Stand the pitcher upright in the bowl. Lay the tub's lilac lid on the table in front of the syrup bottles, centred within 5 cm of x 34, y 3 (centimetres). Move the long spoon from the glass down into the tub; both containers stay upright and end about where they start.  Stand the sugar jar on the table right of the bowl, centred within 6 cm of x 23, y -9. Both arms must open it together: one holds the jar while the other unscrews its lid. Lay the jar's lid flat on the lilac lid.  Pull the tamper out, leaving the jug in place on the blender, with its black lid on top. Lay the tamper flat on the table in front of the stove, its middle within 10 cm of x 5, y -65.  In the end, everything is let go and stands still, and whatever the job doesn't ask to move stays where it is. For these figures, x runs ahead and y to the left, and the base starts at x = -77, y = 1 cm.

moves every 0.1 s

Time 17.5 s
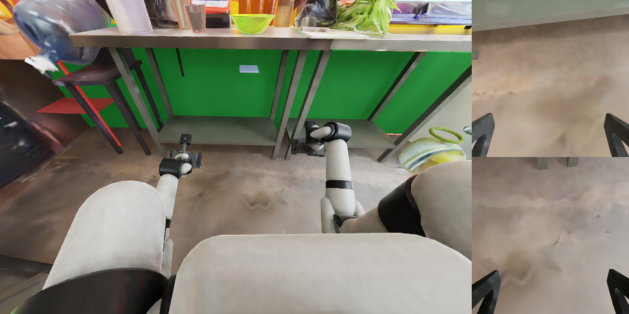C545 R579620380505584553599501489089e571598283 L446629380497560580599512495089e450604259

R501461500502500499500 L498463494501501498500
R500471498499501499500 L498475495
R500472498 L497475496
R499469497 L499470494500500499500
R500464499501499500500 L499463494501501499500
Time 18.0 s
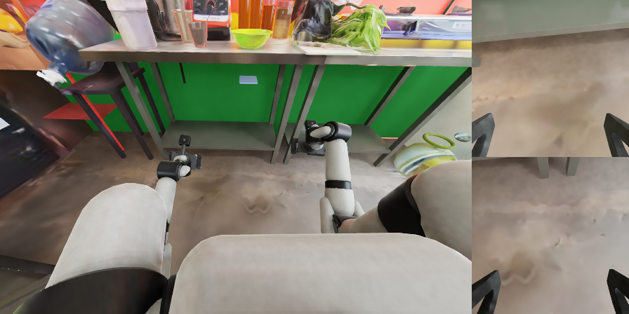C546 R577621377505584554599501489089e568599280 L445631375499559581599510494089e448606253

R500474497498500500500 L498475495
R500473497 L497476496500500499500
R500468498 L498471494
R500464499501499499500 L499463494501500498500
R501473498498500499500 L498473496
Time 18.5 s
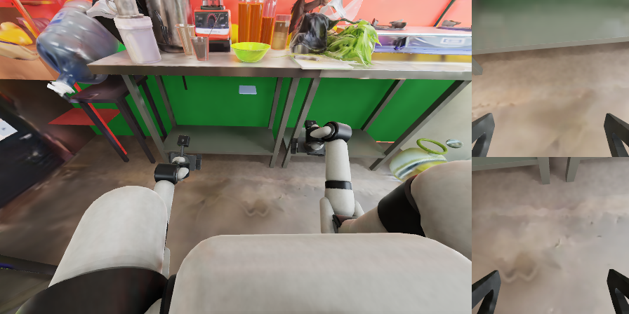C545 R577615378505584555599501489089e569594280 L446624375503556583599507492089e448602252

R499473497 L498475496
R498468497 L499472494500501499500
R499462499502499499500 L499464494
R499473498498500499500 L497475496
R499475497 L498474497501500499500
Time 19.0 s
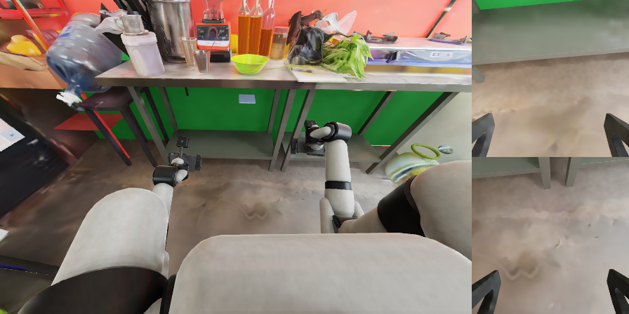C546 R576618383504584554599501490089e569596286 L446626379504555584599506491089e448604255

R498469497 L499470494501501498500
R498462499502499499500 L500464493
R499472498499500499500 L498473497
R499474497 L499473497501500499500
R498470497 L499469495501501498500
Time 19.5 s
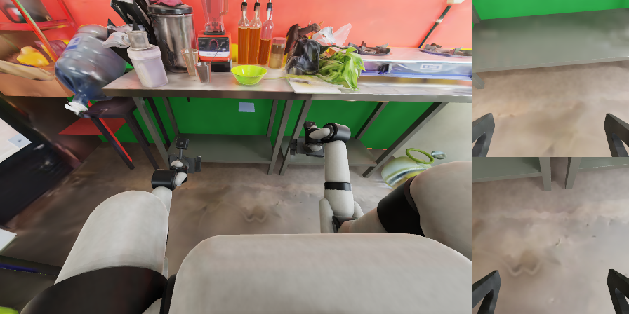C546 R574617373504584554599501490089e566595276 L445624367507553584599503490089e447603243

R498464499501499499500 L501464494
R498473498498500499500 L499473497
R499473497 L499474497501500499500
R498469497 L499471495501500498500
R498464499501499500500 L501465494
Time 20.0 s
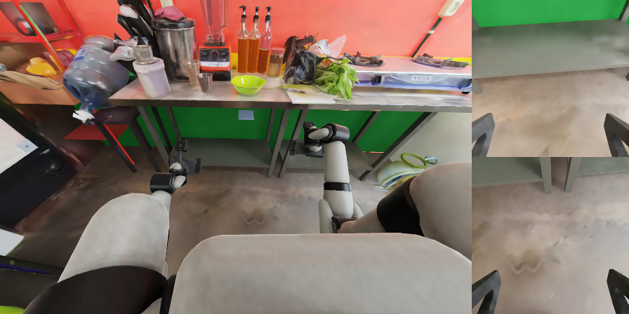C546 R579620376505584554599501490089e571599279 L452628370510551585599500488089e452607245

R498473498498500500500 L499473497
R499473497 L500472497501501499500
R498468498 L500470495501502499500
R498464499501499499500 L502464495502502499500
R498473498499500499500 L499473497
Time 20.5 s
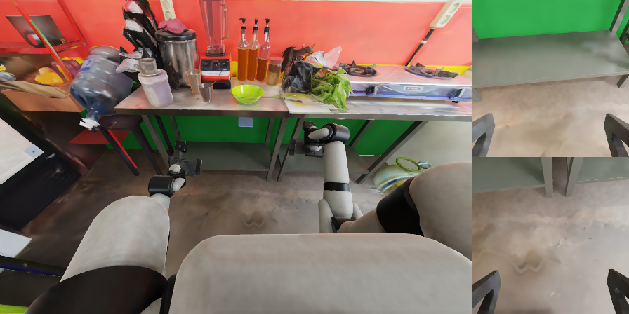C545 R571615376505584555599501490089e563594279 L446620369514548587599499485089e444602242

R498473497 L500473498503501500500e494468494
R498469497 L501470495502501499500e493467492
R498465498501499500500 L501465494502502500500
R498473498498500500500 L499476496
R499473497497500499500 L498473498502500500500
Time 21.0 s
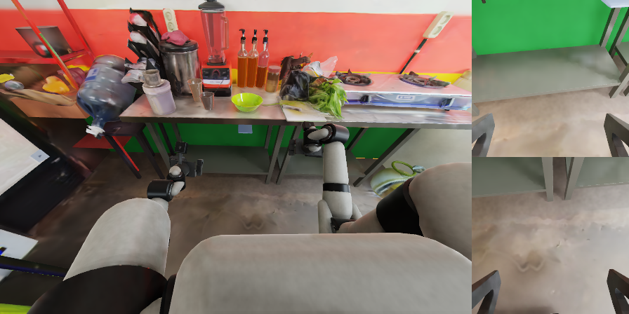C545 R574621374505584554599501490089e567600277 L451625367517543589598498482089e446607238

R498468498 L499469496502500500500
R498463499501499499500 L502464495503501500500
R499473498498500499500 L501476497
R499473497 L500474498502501500500
R498469497 L500470496501502500500
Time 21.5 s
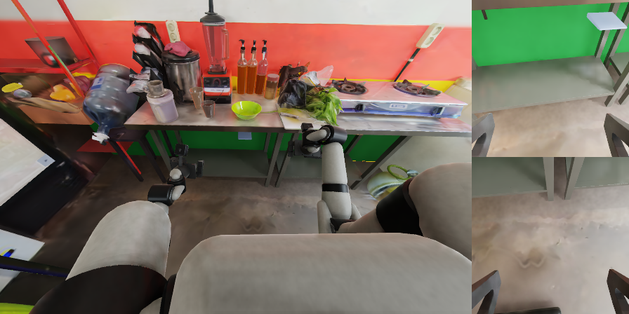C546 R578624373504584554600501491089e571602276 L457627364518539590598498481089e452609234

R498463499501499499500 L502464495502502500500
R498473498499500499500 L500474497
R499473497 L501473498502501500500e494467495
R498469497 L503469496502502500500e493466495
R498465499501499500500 L504465495502502500500
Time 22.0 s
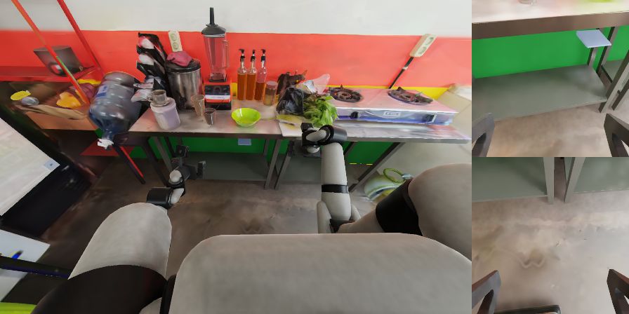C546 R573619376504584555600501491089e567598278 L455622365522535591597498477089e447605234

R498474498498500500500 L501477497
R498473498 L501474497502501499500
R497468498 L502470496502502499500
R498463499501499499500 L504464496503502500500
R498473498498500499500 L501476497
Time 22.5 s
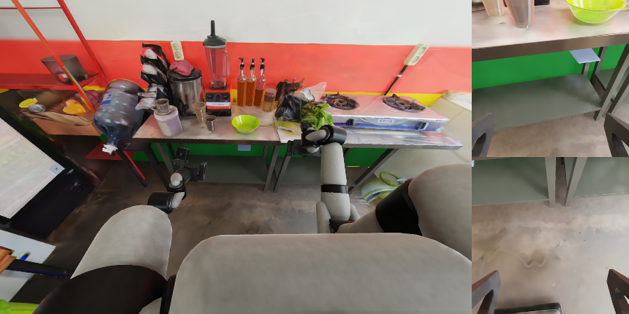C545 R574623376504583555600501491089e568602278 L458625365525530592597498474089e449608233

R499473497 L501474497502501500500
R496469496498500500500 L503470496502502500500
R492465497501498500500 L504465496502502500500
R493475497499499500500 L501476497e495467498
R489477495503494501500 L502474497502501500500e492476497
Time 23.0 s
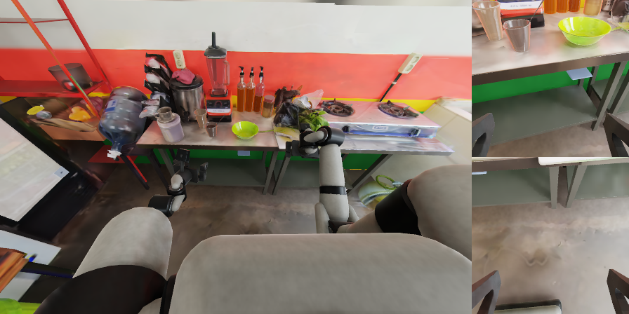C546 R571623374502583555600502493089e568603276 L460624363529525592596499471089e448608230

R482474494509488503500 L504470496502502499500
R477474493512485504500 L503467496502502500500
R478479492512486503500 L501466497503501500500
R474480491512485504500e516504477 L502468496503501500500
R474480491512485504500e517502478 L503470496502502500500
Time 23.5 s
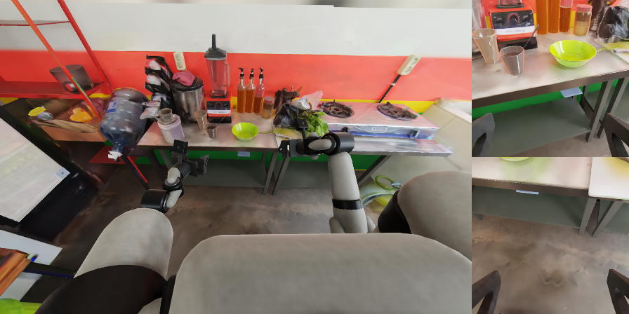C546 R561610369480569569598509519089e578602265 L464607359533519593594499467089e446603227

R475479491513486503500 L502469496502502500500
R473479491513485503500 L503468497502502499500
R473480490512485504500 L504466497503502499500e467480504
R474480491512485504500 L504466497503502500500e431451509
R473480491512485504500e526489486 L500477500502501503500
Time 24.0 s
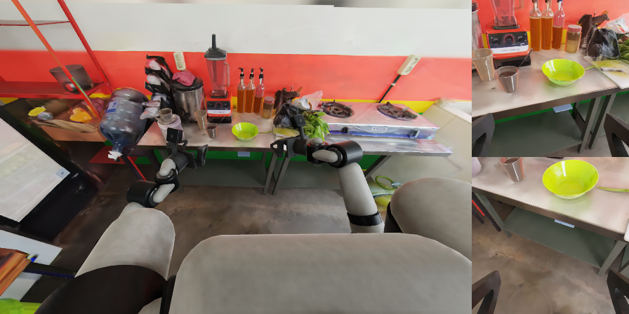C546 R547599366457549576589509545089e588601256 L466591358536514592593497464089e434596228

R473479491512485503500e526487488 L501492501500501504500
R475481490511486503500
R479485492510488503500
R484489493508490502500 Le494493501
R490494495504494500500 Le493492501
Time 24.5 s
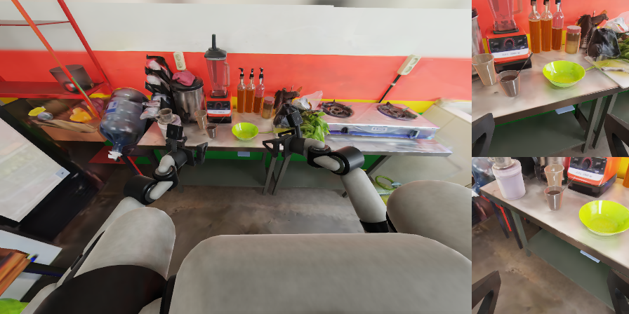C546 R537590363439533572577506563089e595598252 L466590358537514592593499463089e428591230

R491494496503496500500e512490501
R490492497504495501500e513489501
R492492497504495500500
R494493499504496500500
R493493498503496500500
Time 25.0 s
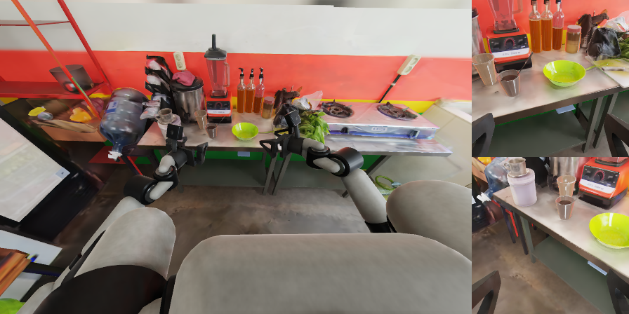C546 R533588361433527569573504569089e599595252 L466590358536514592593499463089e427590230

R493493498503497500500e510491502 Le494493501
R494493498503497500500e512489503 Le494493501
R495494499503497500500
R498496500
R498498500
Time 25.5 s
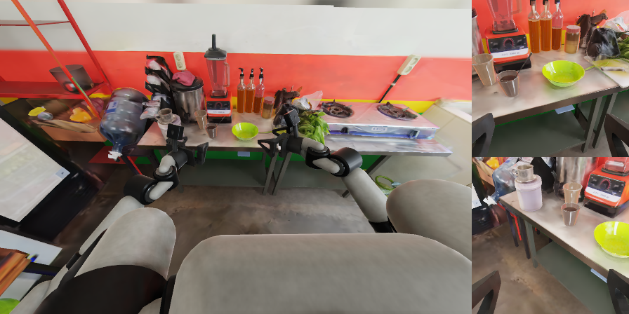C546 R531586360431524568570502571089e601593252 L467590358537514592593500463089e426589230

R499498500
R499498500
R499497500
R499498500
R499498500
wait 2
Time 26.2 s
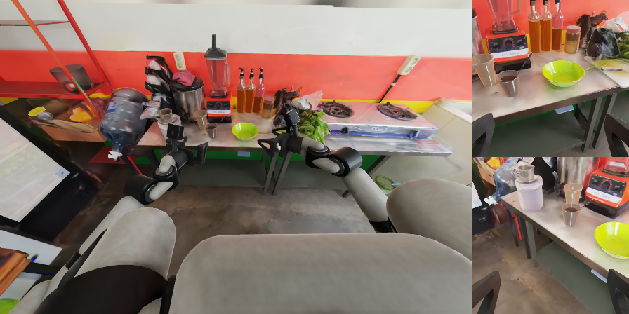C546 R531586360430524568570501572089e601593253 L467590358537514592593499463089e426589231

hold
B503504499
B506507499
B510511499
B512513499
B513514499
B513514499
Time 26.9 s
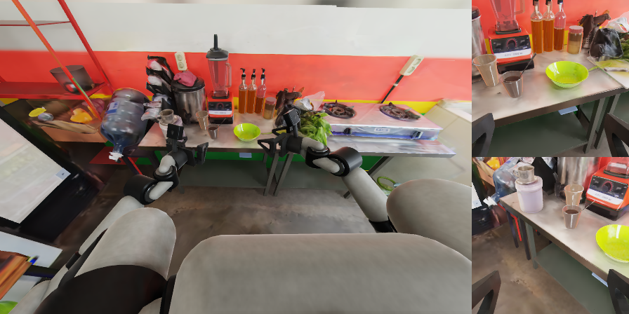C546 R526586362430524567569501572089e597593254 L462590358536514592593499463089e422589231

B513514500
B513515500
B513515499
B513515499
B513514499
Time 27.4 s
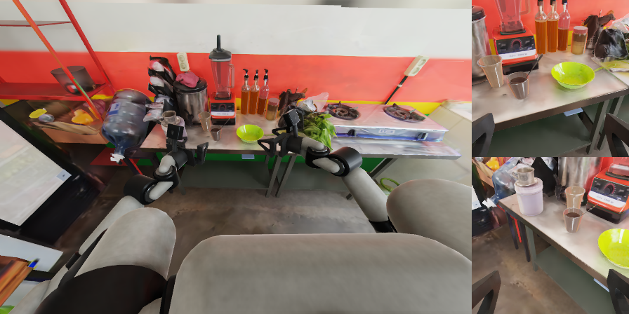C546 R525588364431524568570501571089e595595255 L460592361537514592593499463089e419591234

B513514499
B513514499
B513514500
B513514500
B513514499
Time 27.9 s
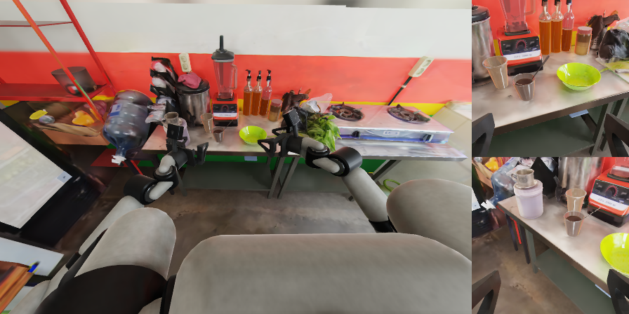C545 R529585364431524569571501571089e598592255 L465589362538514591592499462089e422589235

B513514499
B513515499
B513515499
B513515499
B513514499
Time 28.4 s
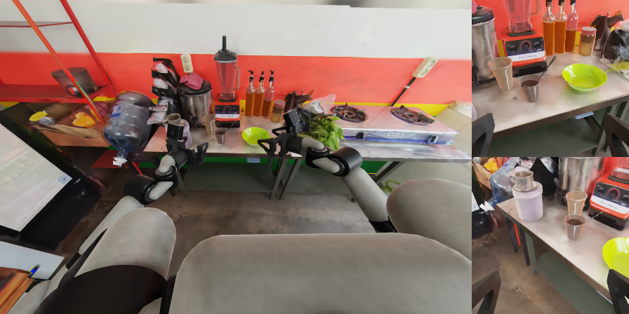C545 R528587364430524567570501572089e599594256 L464591361536514592593499463089e424590233

B513514499
B513514499
B513514499
B513514499
B513514499
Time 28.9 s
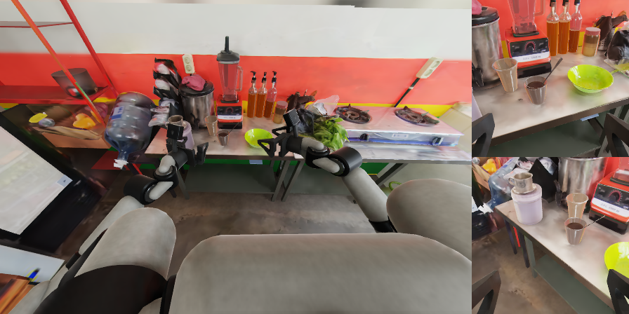C546 R528586363430524568570501572089e599593255 L464590360537514592593499463089e423589233

B513514499
B513514499
B513515499
B513515499
B513515499
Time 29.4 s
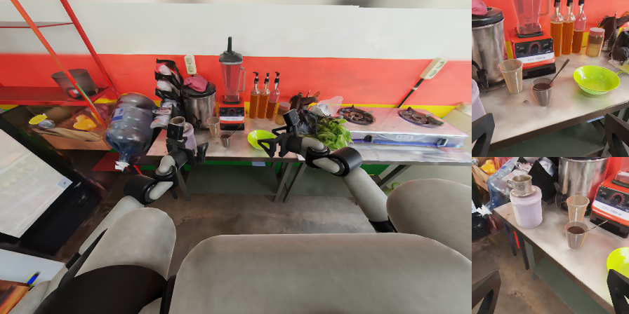C545 R535585365429524567569501573089e607593258 L471590361536514592593499464089e432589234

B513514499
B513514499
B513514499
B513514499
B513514499
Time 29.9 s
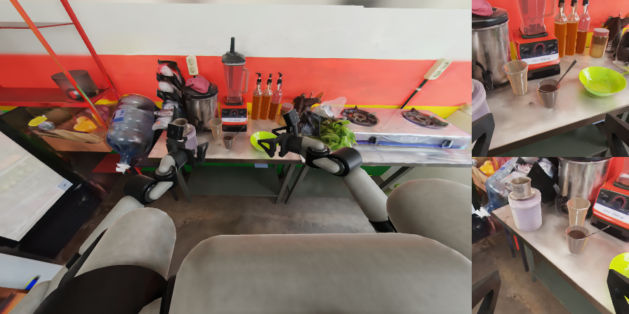C547 R528588361431524568570501571089e598595253 L463592359537514592593499462089e422591232

B513514499
B513514499
B513514498
B513515499
B513515499
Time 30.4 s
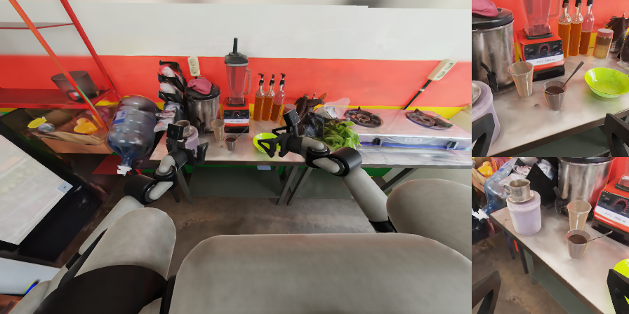C546 R532591364430524568570501572089e602598256 L467595362537514592593499463089e427594234

B513515499
B513514499
B513514499
B513514499
B513514499
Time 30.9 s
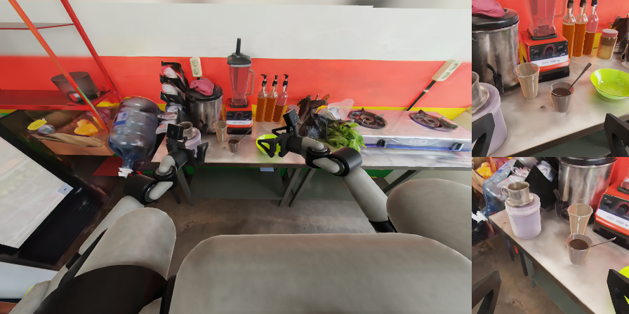C546 R528587365430524568570501572089e599595257 L464592362537514592593499463089e423591235

B513514499
B513514499
B513514499
B513515499
B513515499
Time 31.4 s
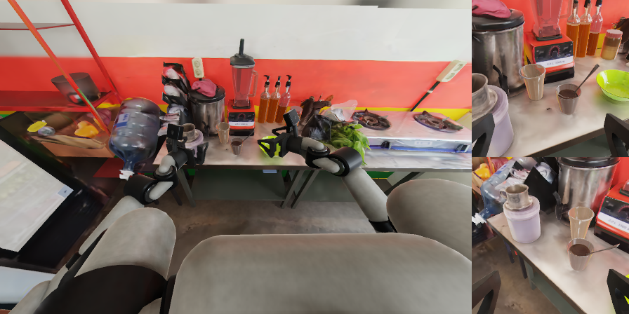C545 R528585365430524567569501572089e600592257 L464589361536514592593499464089e425588234

B513515498
B513514499
B513514499
B513514499
B513514499
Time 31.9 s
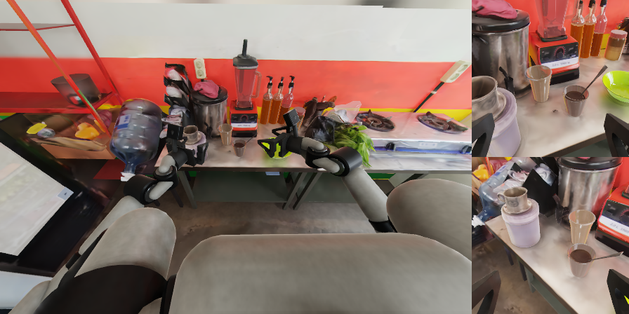C545 R532587364430524567569501572089e603595256 L468592361536514592593499463089e428591233

B513514499
B513514499
B513514499
B513515499
B513515499
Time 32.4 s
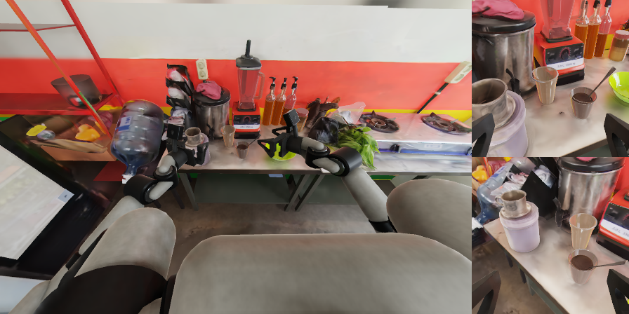C546 R529589361430524567569501572089e600596254 L465593358536514592593499463089e424592231

B513515499
B513514499
B513514499
B513514499
B513514499
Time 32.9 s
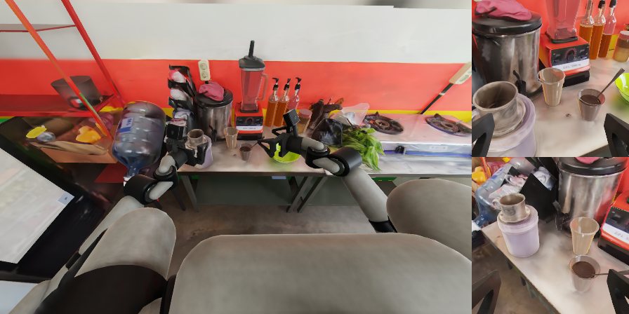C546 R526586364430524567570501572089e597593256 L462590361537514592593499463089e422589234

B513514499
B513514499
B513515499
B513515499
B513515499
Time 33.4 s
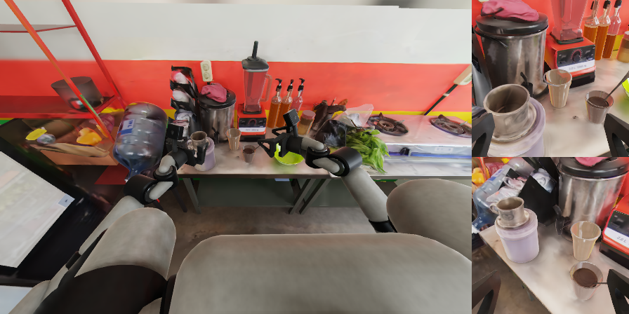C545 R526585364430524567570501572089e597592256 L462589361537514592593499463089e422588234

B513514499
B513514499
B513514499
B513514499
B513514499
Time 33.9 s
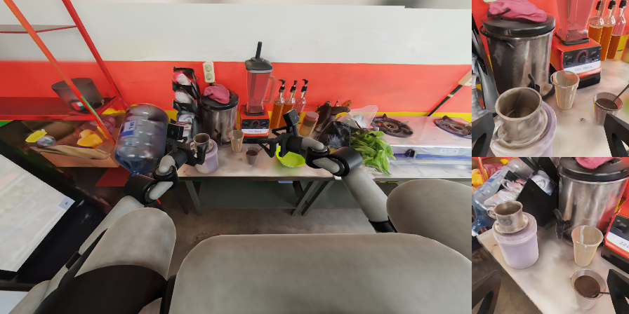C546 R532581364430524567569501572089e604589256 L468586361536514592593499463089e428585233

B513514498
B513514498
B513515499
B513515499
B510511499
